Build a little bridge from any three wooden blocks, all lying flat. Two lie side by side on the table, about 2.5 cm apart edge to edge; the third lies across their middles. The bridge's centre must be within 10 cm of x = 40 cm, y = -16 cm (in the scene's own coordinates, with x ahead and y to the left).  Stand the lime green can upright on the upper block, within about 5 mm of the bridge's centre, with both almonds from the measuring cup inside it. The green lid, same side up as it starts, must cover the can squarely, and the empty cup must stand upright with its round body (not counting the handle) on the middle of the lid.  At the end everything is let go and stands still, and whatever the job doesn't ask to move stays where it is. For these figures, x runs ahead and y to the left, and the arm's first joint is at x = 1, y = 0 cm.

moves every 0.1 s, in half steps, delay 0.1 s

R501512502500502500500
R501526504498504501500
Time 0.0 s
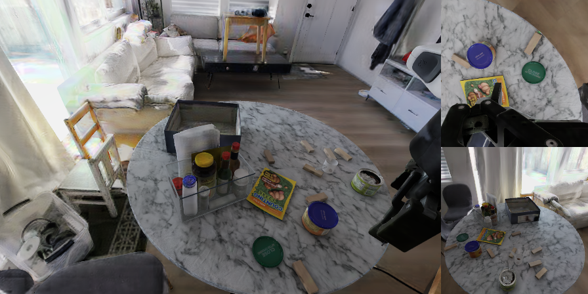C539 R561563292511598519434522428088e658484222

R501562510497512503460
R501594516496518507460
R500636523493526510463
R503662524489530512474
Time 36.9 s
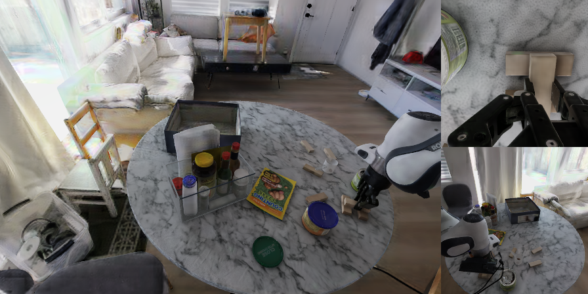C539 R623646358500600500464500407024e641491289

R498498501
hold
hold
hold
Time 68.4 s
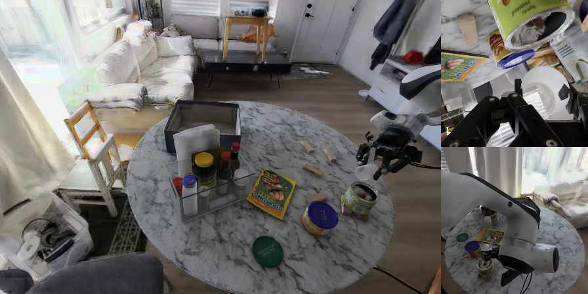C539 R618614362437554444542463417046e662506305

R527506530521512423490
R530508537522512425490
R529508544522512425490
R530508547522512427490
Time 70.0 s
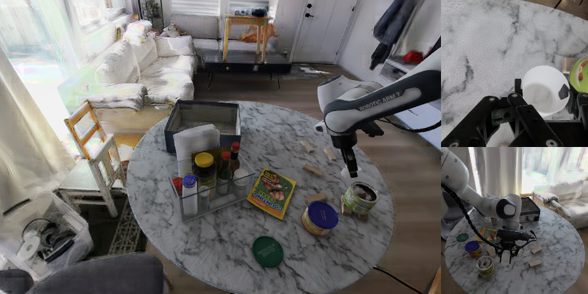C539 R627634384549583474470488405046e628510308

R511552536510504464490
R509534531508502477490
R508514527506500486490
R509500522505500490490
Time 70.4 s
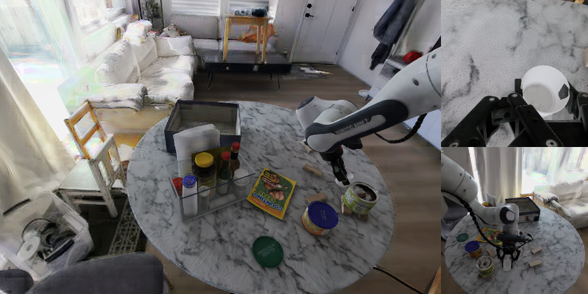C539 R627645386561575475466497406046e621521314

R508490519504498493490
R506492515503498495490
R505492511503496495490
R503492510503496495490
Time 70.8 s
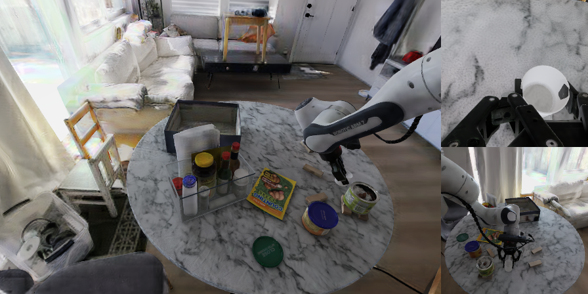C539 R628645387562574475465498406046e621523314

R503490510503496495490
R502492508503498495490
R502494506
R501496504
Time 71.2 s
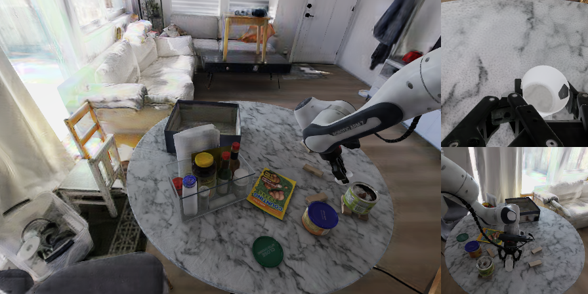C539 R628645388563574477466499406046e620523314

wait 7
R499504498
R499508498
R499512498
R500514500
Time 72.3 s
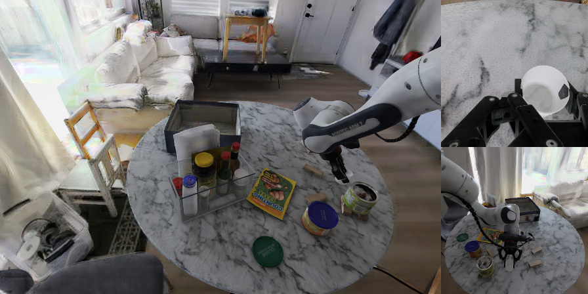C539 R628645389564573477466500406046e619524314

R498510501500498500525
R499508502500498500525
R499504502501498502525
R499504502501500502518
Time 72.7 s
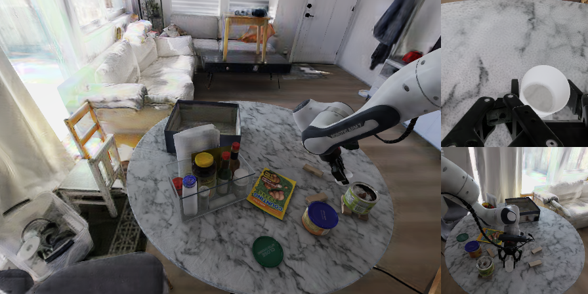C539 R629646388565573477466500406058e619524314

R499504502501500502509
R499504502
R498504501
R498504501
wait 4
R494488502
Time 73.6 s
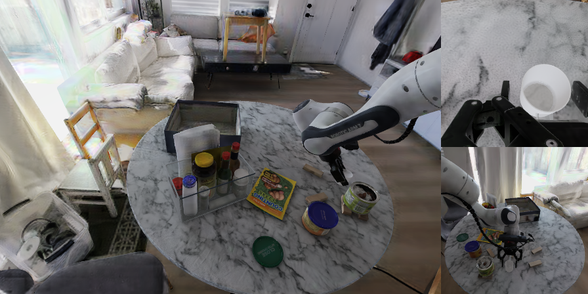C539 R628646389565573477466500406072e619525315

R492474502
R483434505
R474396505
R459356495
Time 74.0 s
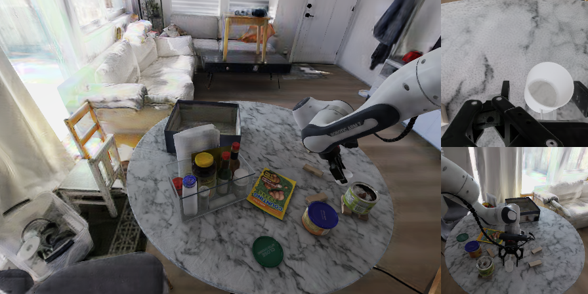C539 R628643391564573478466501406072e619524314

R446332485497498503500
R424348455497498511460
R410374426499500517460
R394418387498500523460
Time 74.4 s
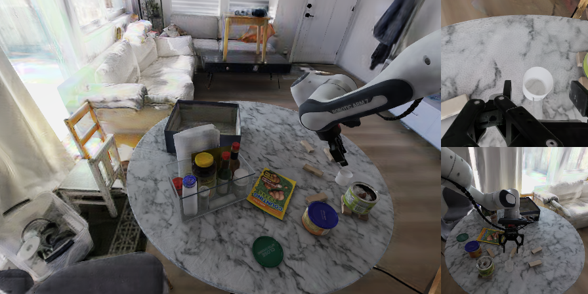C539 R619623392563575481467504406063e619516309

R387450356502502527468
R382470337504502528478
R382478330507502531488
R384482330510502533500
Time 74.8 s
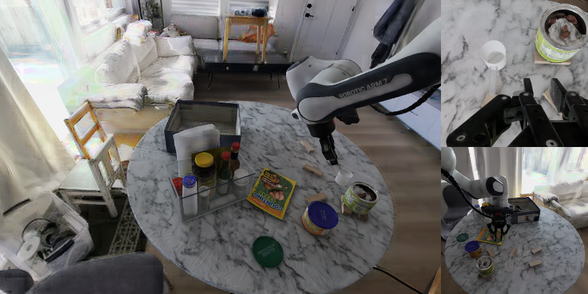C539 R599616378553583482467501406026e619504299

R388484331511504532500
R393500333511504532500
R397514338511504532500
R400536344511504532500
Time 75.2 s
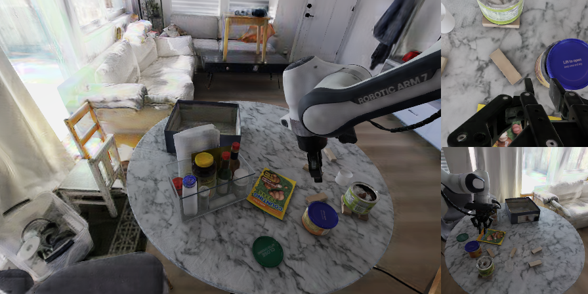C539 R578616357538592487466500406025e620495287

R404552349511504532500
R405562353511506532500
R404566357511506532500
R403566360509506531500
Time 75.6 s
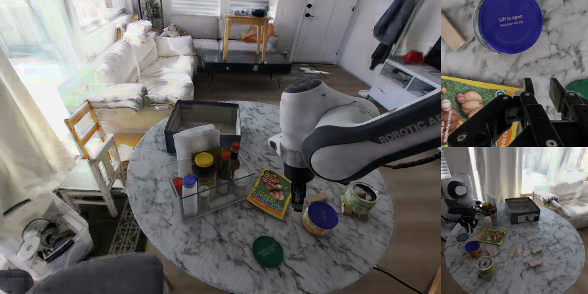C539 R560626337522597493466501406025e619491279

R404564363509504531500
R415560379508504527500
R426562395507504525500
R452550429505504517500
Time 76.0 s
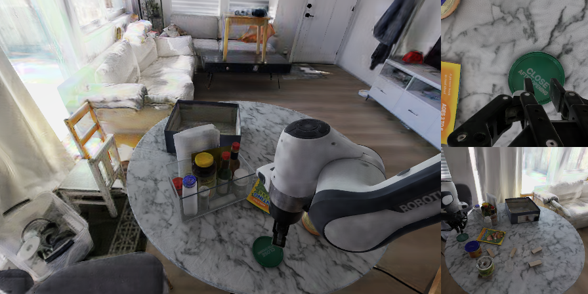C539 R543636318506600498465500406025e615491277

R473540456503504510500
R492522481
R503510495
R506502498
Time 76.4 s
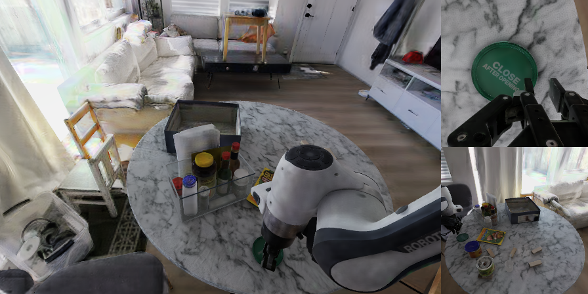C539 R537642310500600498463498407025e611493277

R506500500
R506500500
R508500500
R508500498
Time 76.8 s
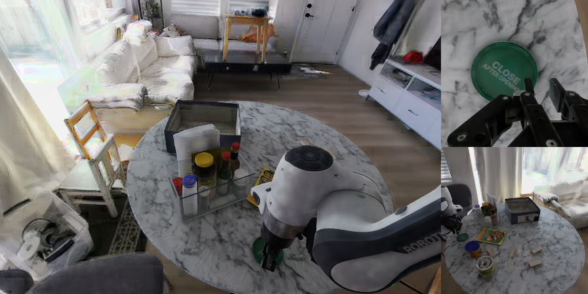C539 R537642310500600499463499407025e611494278

R506500498
R505498496
R503498497
R504496499
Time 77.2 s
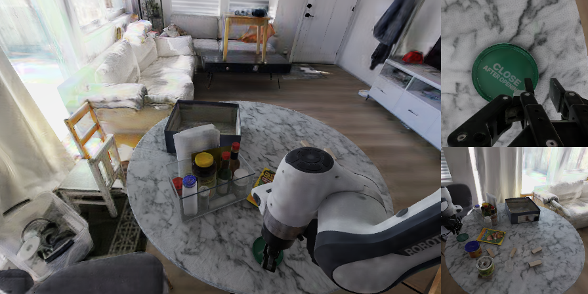C539 R538643310500600499463499407025e611494277

R502496499
R502496501
R502496501
R502496501
R502496499
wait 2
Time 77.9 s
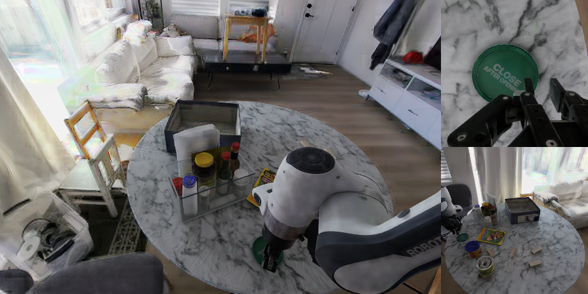C539 R538642310500600500463500407025e611493277

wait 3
R500506500
R498512501
R498522501
R496530501
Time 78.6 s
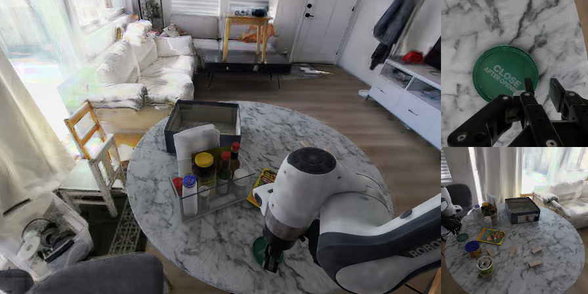C539 R539642310500600500463500407025e611493277

R496534501
R494534500
R492534500
R490534501
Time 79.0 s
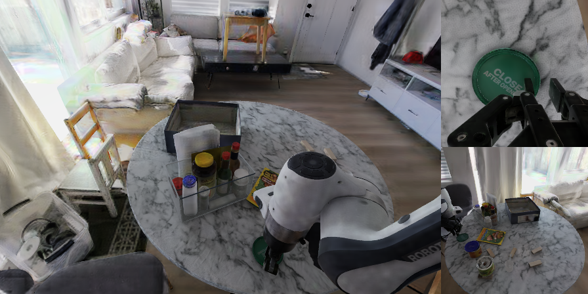C539 R539645310500600500463501407025e610494278

R490534503
R490532503
R488528503
R488526503
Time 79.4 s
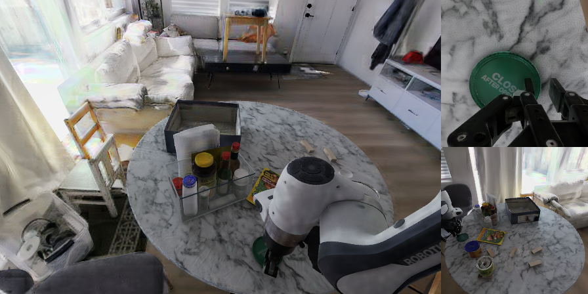C539 R540647309500600500463500407025e609495279

R487522506
R487518506
R487518506
R487516506
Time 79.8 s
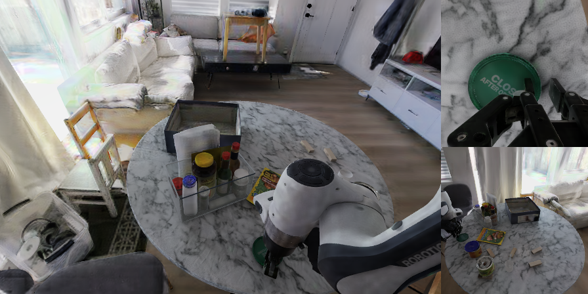C539 R540648309500600500463500407025e608496279

R487516506
R487516506
R491512505
R492508502
R498504499
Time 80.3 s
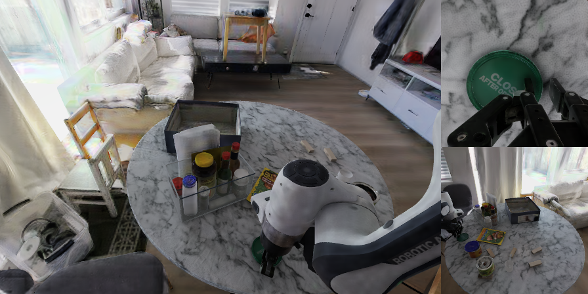C539 R538649310500600500463500407025e607497280

R503504497
R505504496
R505504496
R505504496
R505504496500498500474
R505504496500498500474
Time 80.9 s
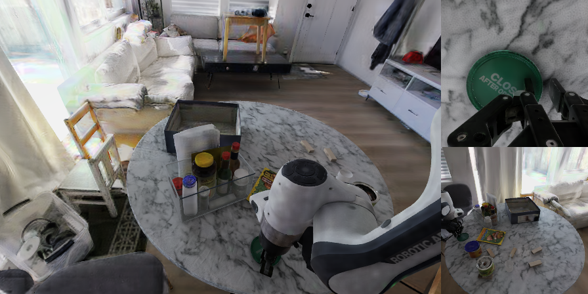C539 R537649311500600500463500407023e607497281

R505504496500500500478
R507506494499500498488
R507506496
R507504496
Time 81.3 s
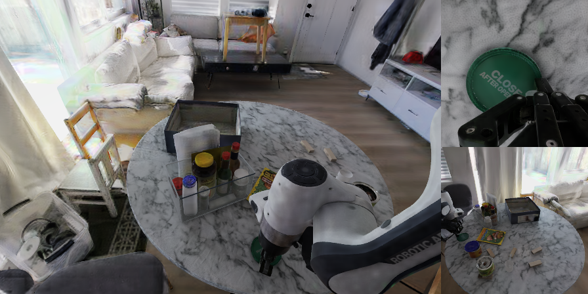C539 R537649311499600500463500407002e607497280

R507504496
R507504496
R507504496
R507504496
R507504496
R507494496
R507484496
R509452495
R509420495
R524388503
R541362513
R579366529
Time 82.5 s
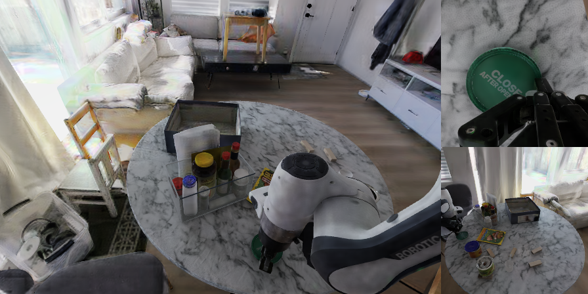C539 R537644311500600500462500407002e610495278

R613380538
R642400544
R655414545
R657422546
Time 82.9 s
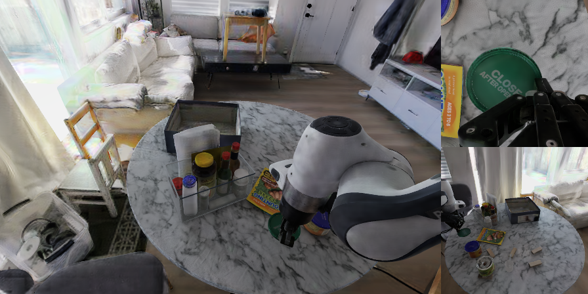C539 R550630319500600500462500408002e621487270

R657424546
R655432546
R653438547
R651452546
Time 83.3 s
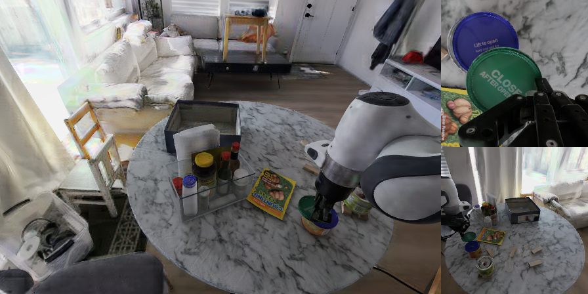C539 R572623330501600500462501408002e630482262

R651462546
R649472546
R645478547497496505498
R639484547497496505497
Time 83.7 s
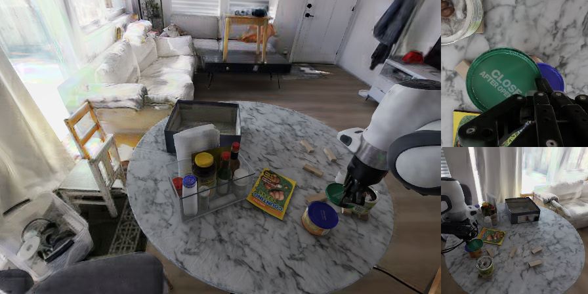C539 R594620340502600501462501408002e636481259

R632488545499496504497
R606498536499496504497
R581510528499496504498
R546516516499494504497
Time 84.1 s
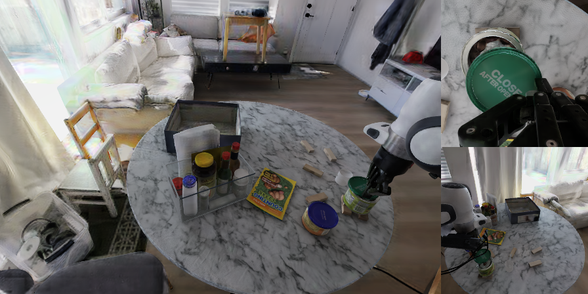C539 R615621348502600500461500408002e639481261

R520520511501494504498
R504512507501496504498
R498502507503496503498
R496494507504496505498
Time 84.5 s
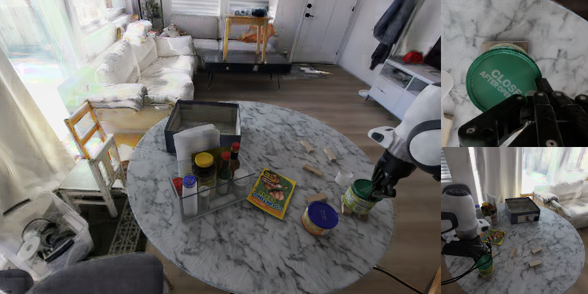C539 R619625348502600499462499408002e639481264

R496488507504496505498
R496486507504496505498
R497486505504496505498
R497488505
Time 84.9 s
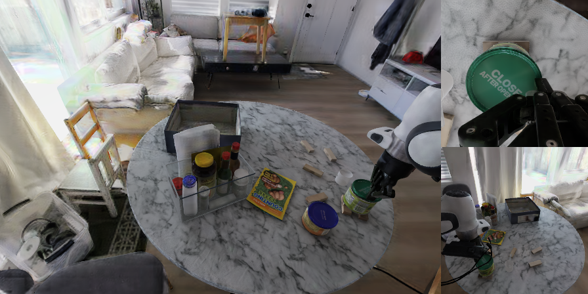C539 R619625349502600499463500407002e639481265

R498488501
R498488499
R497490497
R499494496
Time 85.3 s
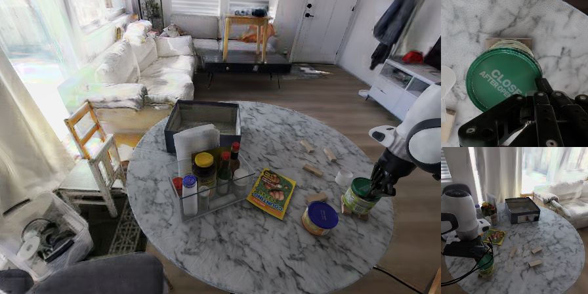C539 R619624350500600500463500407002e639481264

R500498494
R502502491
R502502491
R502502493
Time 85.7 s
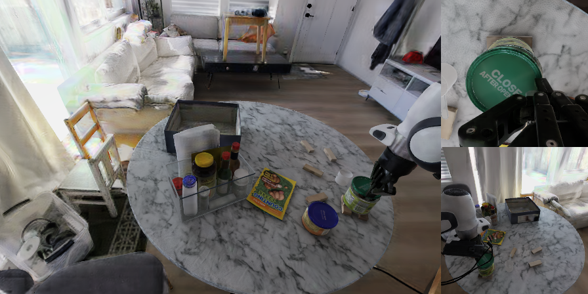C539 R619623350499600501464501407002e639481264

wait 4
R500502500
R500504500
R499508498
R498514499
R498514501
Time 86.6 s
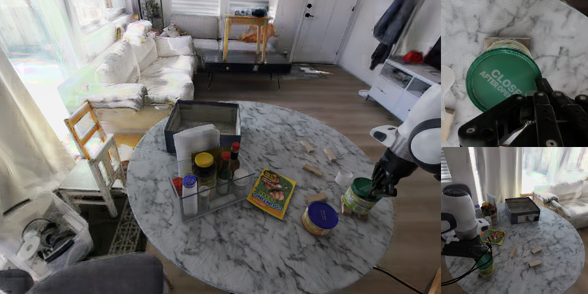C539 R619624349500600500464500407002e640481263

R496516501
R497514505
R495512506
R496512507
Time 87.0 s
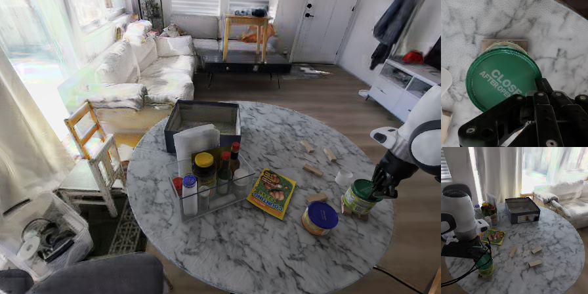C539 R619624348500600500464500407002e639481263

R496512507
R496512507
R496512507
R496510507
R497508505
R497504505
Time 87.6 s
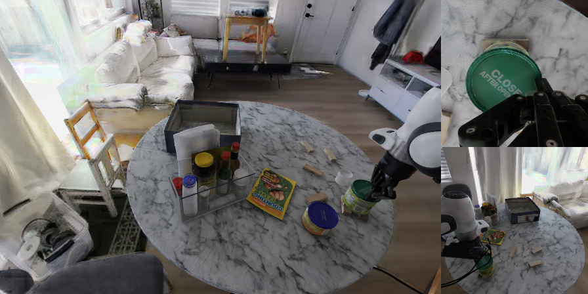C539 R619625348500600500464500407002e639481264

R497500505
R497496505
R497496505
R499496502
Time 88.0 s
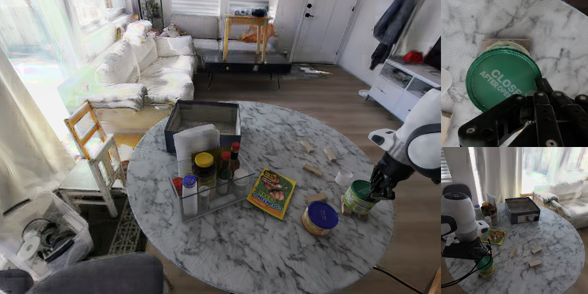C539 R619626349500600501464500407002e639482265

hold
hold
hold
hold
hold
hold
R499500496
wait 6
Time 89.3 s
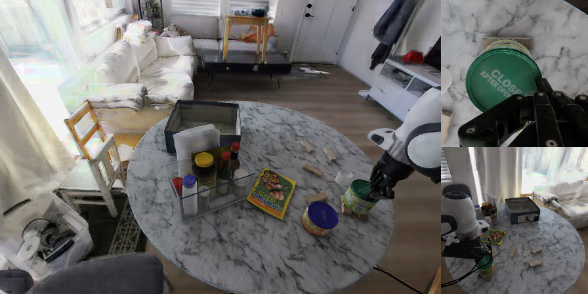C539 R619626349500600500464500407002e639482265

hold
R500498500500500500516
R500498500500500500516
R500498500500500500513
hold
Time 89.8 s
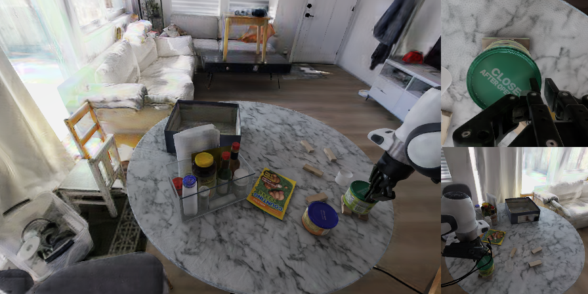C539 R619626349500600500464500407016e639482265

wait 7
R500492500
R502484499
R503464512500506500500
R505446524500510500500
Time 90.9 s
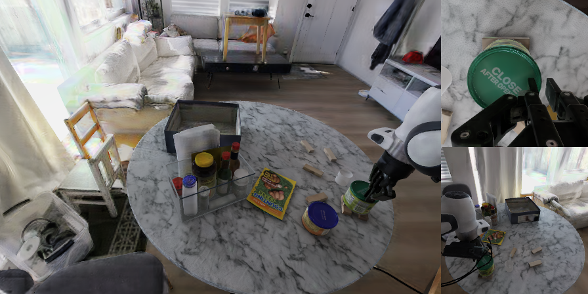C539 R619625349500600500463500407017e639481265

R511432559500520500540
R518426589502530499540
R525454620501540498540
R531488641499548498539
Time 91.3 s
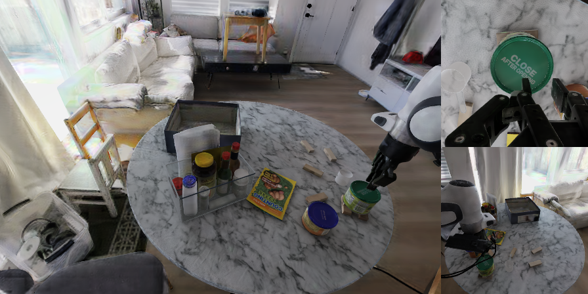C539 R619615357499600500453500412035e640481264

R535550648497550497530
R533602651495550497520
R528632633495544497510
R521642623496538499500
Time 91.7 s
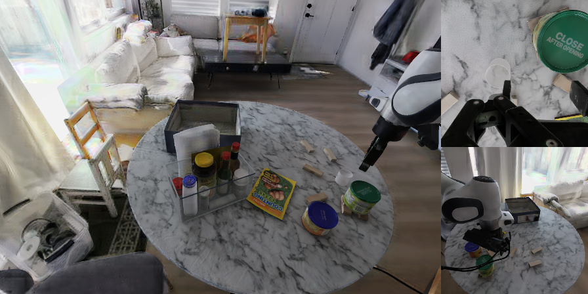C539 R623616375499600501433500426069e638485276

R515618596499528498500
R511588572502518499500
R508554548502510499500
R507528531502506501500
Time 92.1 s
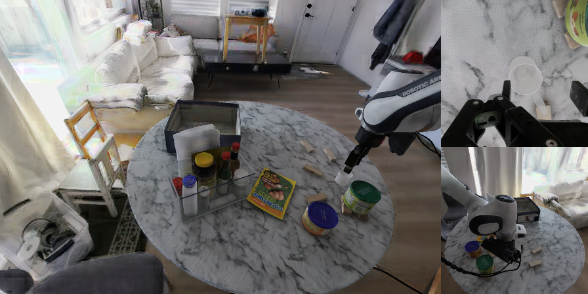C539 R625631387500600498423499436070e635495293

R506514521
R508512514
R509514510
R509514508
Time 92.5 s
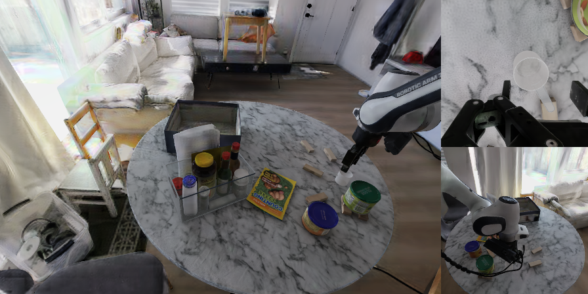C539 R624632389500600499422499437070e634496295

R509514508
R502512508
R497508505
R495504504
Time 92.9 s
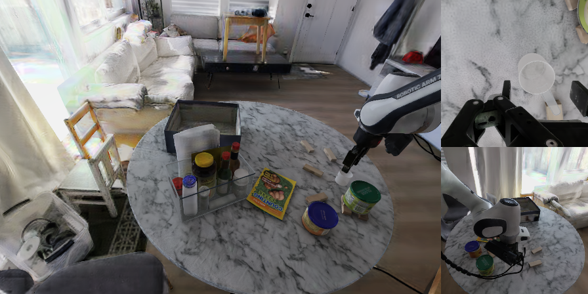C539 R626633390500600499421499438070e635497296

R496500501
hold
hold
hold
